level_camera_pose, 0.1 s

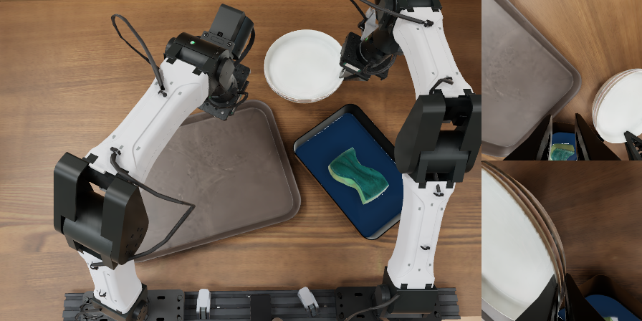R 218 805 453, -31 95 4, 90 31 -31, 7. L -32 730 362, 13 96 24, 45 -27 85, 22. Camera 890, -1 95 30, 100 1 0
R555701363469595504590531469007 L492682341513596524545473585022

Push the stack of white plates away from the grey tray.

R554695365467594509589534471003 L492682341513596524545473585023
